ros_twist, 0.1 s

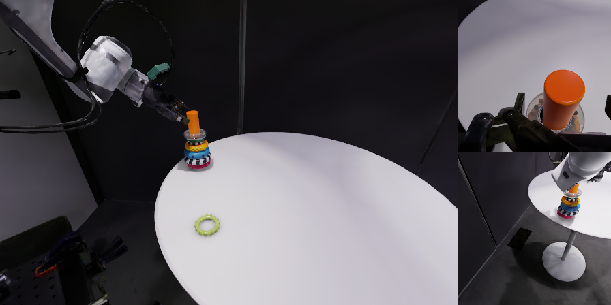R 624 167 197, 61 -55 -57, -67 -74 0, 88. Camera 252 -417 428, 60 64 -48, 72 -69 -2

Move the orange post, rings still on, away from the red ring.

twist: {linear: {x: 0.018, y: -0.015, z: -0.006}, angular: {x: 0.00, y: 0.00, z: 0.00}}
gripper: {position: 0.088}
